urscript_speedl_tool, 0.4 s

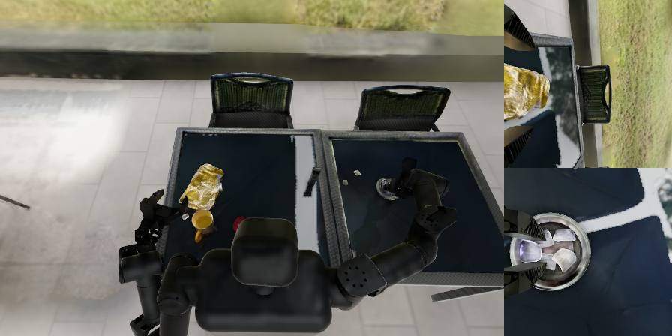R 658 1199 594, 12 94 32, 93 0 -36, 30. L -300 994 489, 27 30 91, 96 -2 -28, 94. Camera 1223, 0 86 52, 100 0 0

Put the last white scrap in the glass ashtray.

speedl(in_tool([0.019, 0.000, -0.028, -0.01, -0.01, -0.01]), a=5) # right
rq_move(188) # right
speedl(in_tool([0.000, 0.000, 0.000, 0.00, 0.00, 0.00]), a=5) # left
rq_move(0) # left
